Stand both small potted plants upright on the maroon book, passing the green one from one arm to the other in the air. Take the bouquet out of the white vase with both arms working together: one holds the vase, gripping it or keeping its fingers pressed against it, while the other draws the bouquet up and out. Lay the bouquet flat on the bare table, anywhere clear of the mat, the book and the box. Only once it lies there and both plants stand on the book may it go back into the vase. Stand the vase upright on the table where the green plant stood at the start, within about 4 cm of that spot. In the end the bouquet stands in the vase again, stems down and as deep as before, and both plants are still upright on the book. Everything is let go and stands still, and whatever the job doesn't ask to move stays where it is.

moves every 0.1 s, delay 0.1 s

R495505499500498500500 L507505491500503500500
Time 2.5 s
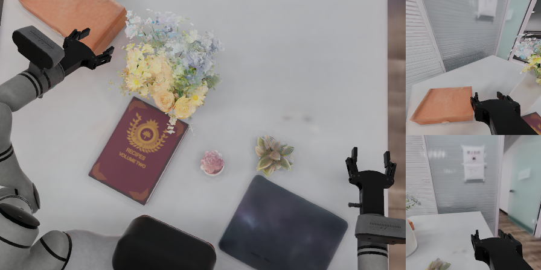C580 R586787293513527595599502486064e531780189 L438789358551559563578500437065e401777267

R490511498499495500500 L514510482500507499500
R486516496499493501500e507495485 L519514476500509499500
R485517495499492500500e509494483 L519516474500509499500e495504477
R488518493499493500500 L520515473500510498500e491502476
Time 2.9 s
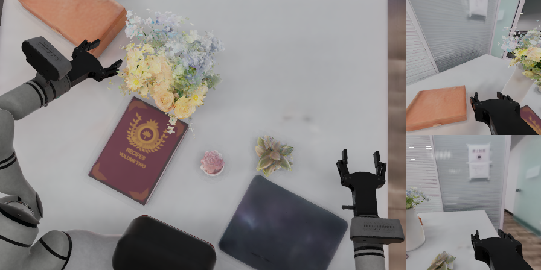C580 R581792293505527596600501494064e532779187 L444793350557558558571500430065e402779263

R487518495499493500500 L517516474500510499500
R484518496499492500500 L518516474500509499500
R484517496499492500500e510495490 L520516473500509498500
R484517496499492500500e512494490 L520515474500509498500e490498480
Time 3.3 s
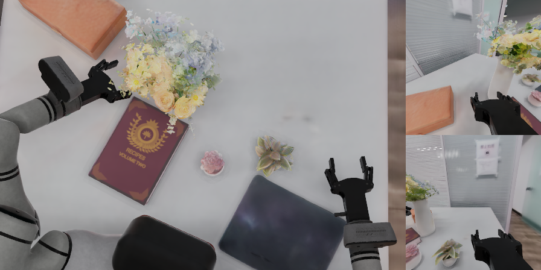C580 R574800291495529596600500506064e534778184 L452799339566557549560500420065e401780254

R488518494499493500500 L520516474499509499500e484496481
R486518495499493500500 L515517474500509500500
R484517496499492500500 L517516474500509499500
R484517496499492500500 L519515474499509498500e492497488
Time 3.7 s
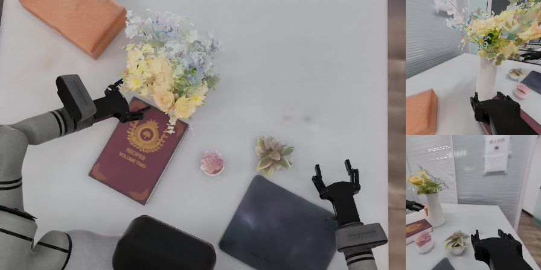C580 R568807289484530594599500516064e537777182 L461806328573556539547500412065e398779247

R485516497499492500500 L520515474500510499500e487495490
R484516497499492500500e512496501 L516517475500510500500
R484516496499492500500e513496501 L517516474500509499500
R487517495499492500500 L519515474500509499500
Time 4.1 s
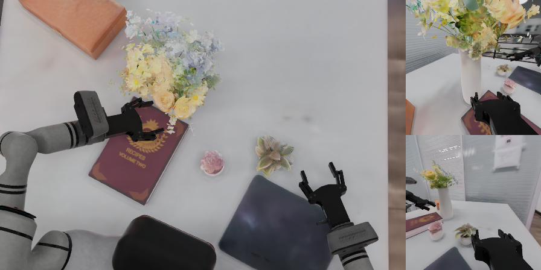C580 R561814287473531591596500528064e541776184 L469812317579555528534500406065e396778244

R485517496499492500500 L520515474499509498500e488495497
R484516497499492500500 L520515474500510499500e483494500
R484516497499492500500 L515517475501509500500
R486515497499493500500 L515514477500508499500
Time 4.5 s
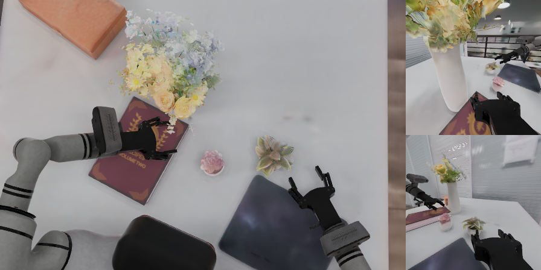C580 R555822285463533587592500539064e544776186 L478818306583553517519500402065e394777243

R488513497499494500500 L515512480499507499500e493498504
R491510498499495500500 L513509484500506499500e490497507
R495505499500497500500 L505505492501503500500
R496504499500497500500 L504505494500503500500
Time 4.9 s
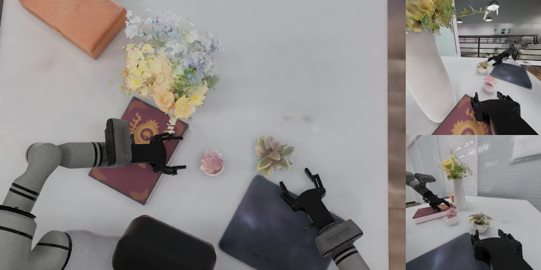C580 R551827284457534584589500546064e547775189 L483822298585552509510500401065e392776243

R495505499 L505505492500503500500e493498507
R495505499500497500500 L506505491500503500500e492497507
R496505499 L504504494500503500500
R497503500 L504504496
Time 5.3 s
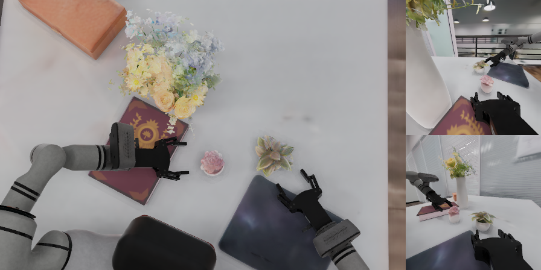C580 R549829283454534582587500549064e548775191 L485824295585552505506500400065e390776245

R497502500500498500500 L504503495500502500500
R497503499 L504503495e494498506
R498503500 L504503495500502500500e493497507
R498503500500499500500 L501503497
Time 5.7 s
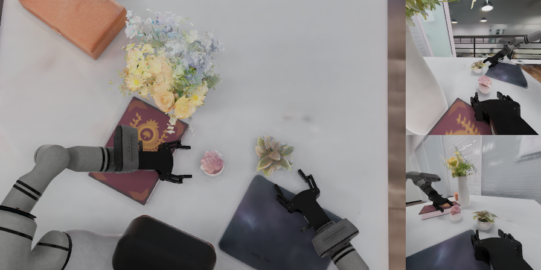C580 R548830283452534581586500551064e549775192 L487825293586551503504500400065e389776246

R498501500 L501502498
hold
hold
hold
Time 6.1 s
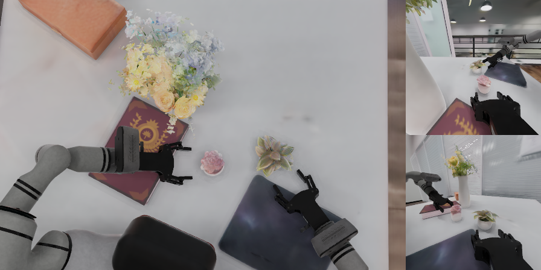C580 R547830283451534581586500552064e549775194 L487825293586551502503500400065e390776247

R497502507 L507504499
R494505515 L515508498
R490507519 L522509498
R489507519499499499500 L523510499e508504512
R493505512 L515505500e501500513
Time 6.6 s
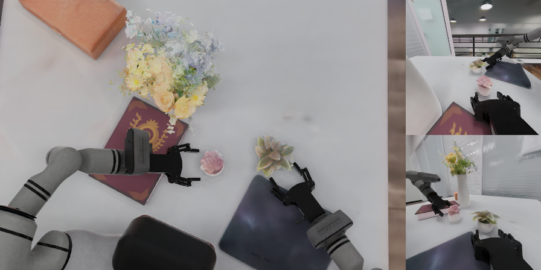C580 R544833289451535580585500552064e549776197 L495830292586552502503500400065e393777248

R494504511 L510505501
R494505510 L511507501
R493504511 L513506500
R496503506 L508503501e498499512
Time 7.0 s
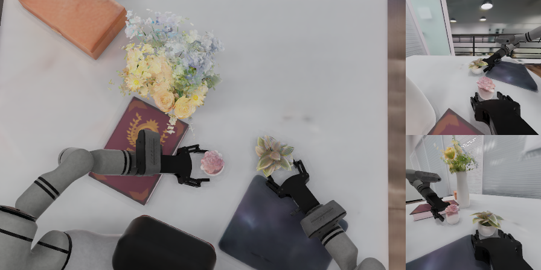C580 R542834293451535580585500552064e548777200 L498832292586552502503500400065e394778251

R496503505 L506502500e496498513
R496503505 L504504502
R496503506 L506504501
R496503505 L507503500
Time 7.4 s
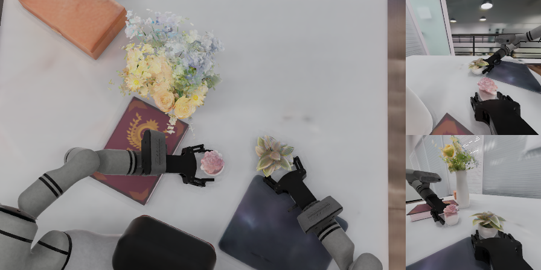C580 R541835295451535580585500552064e548777201 L501833292586552502503500400065e394777254

R496503505 L507502499e499499510
R496503505 L506502500e498498512
R497502504 L503503502
R499501503 L501502501
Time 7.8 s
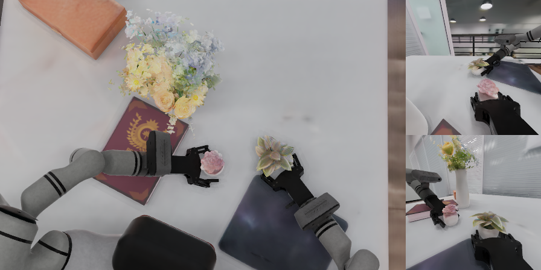C580 R539836297451535580585500552064e547777203 L503834292586552502503500400065e394777257

hold
hold
hold
hold
R500500500500500500483 L501499500501501500460
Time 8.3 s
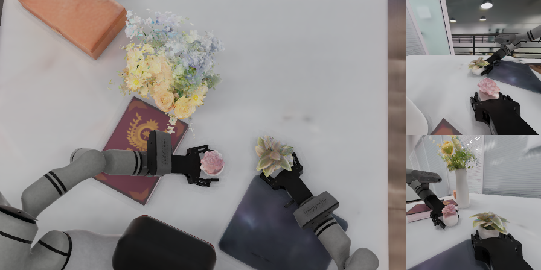C580 R539836298451535580585500552064e547777203 L503835292586552502503500400065e395777257

R500500500500500500483 L501499500501501500460
R500500500500500500488 L500500500500500500460
R500500500500500500488 L500500500500500500460
R500500500500500500488 L500500500500500500460
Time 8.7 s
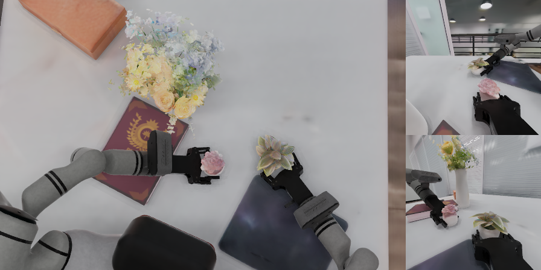C580 R539836298451535580585500552060e547777203 L504835292586552502502500400052e395777258

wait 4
R499488499 L499489500
R498476499 L498477501
R491472497501496500490 L492473504501498500490
R483474494501492500490 L485475508501495501490
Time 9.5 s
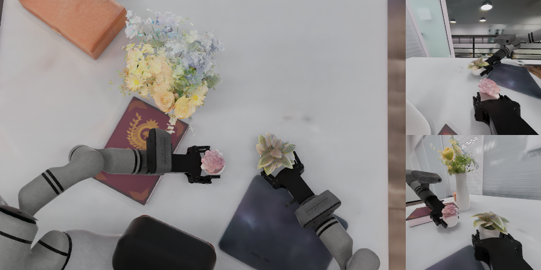C580 R538830298450535579585500553060e546777200 L504828292586551503503500400052e392776257

R475481492501488499490 L478482512501492501490
R469489491500486499490 L474488515501490501490
R466492491500485500490 L471492516500489501490
R467491492501484500490 L471492517500489500490
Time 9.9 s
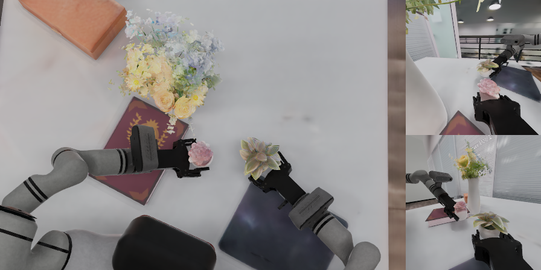C580 R527823294438535570575500567060e548777199 L495821297585552513515500401052e386774252

R467492492500484500490e511495511 L470494517500488500490
R466493492500485500490 L470493517500488500490
R467492492500485500490 L470493516500488500490
R466492491500484500490 L470493517500488500490
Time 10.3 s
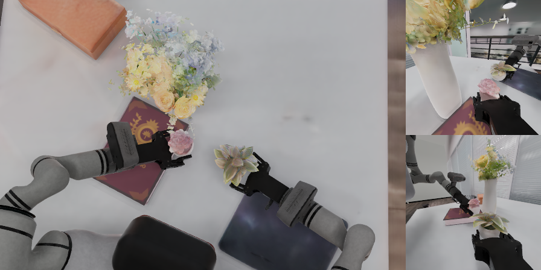C580 R513821291424535554558500581060e551775203 L484818303582552526530501405052e381770243

R466492491501484500490 L471497516500488500490
R466493491500485500490 L471501516500489500490
R465492492500485500490 L480511511500492500490
R466492492501484500490 L488519507500495500490
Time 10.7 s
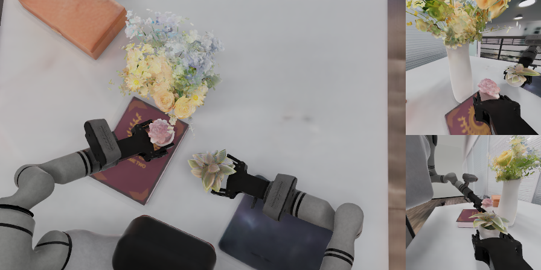C580 R499818287414535536539500592060e552774211 L473817310577551538544501410052e379768236

R468493492500485500490 L496518502
R473494493500488500490 L499511502
R478494494500490501490 L501507501
R488497496500494501490e504495509 L501503501
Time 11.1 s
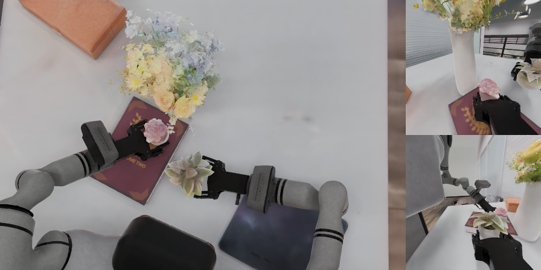C580 R488816285409535520521500598060e551773219 L470824311575552540547501412052e379768235

R490497497500496500490e504496507
R492497498500496500490
R490496498501495500490
R490497497500496500490
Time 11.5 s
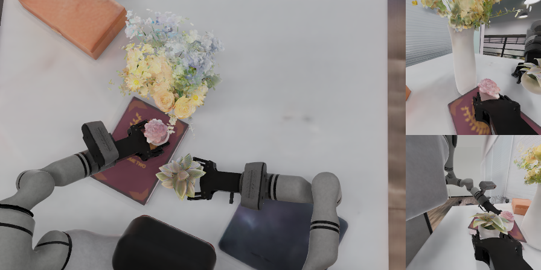C580 R483815283407535513514500599060e551772223 L471824311576552540547500412052e380768235

R492498497500496500490
R492498497500496501490
R493498498500497501490
R493497498500497500490
